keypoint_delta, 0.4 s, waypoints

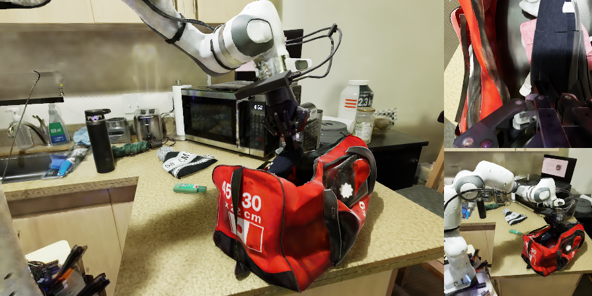R 173 212 598, 24 95 -19, -73 31 61, 9. Camera 427, -1 34 94, 100 3 0

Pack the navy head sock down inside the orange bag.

R484578495549460470568466457
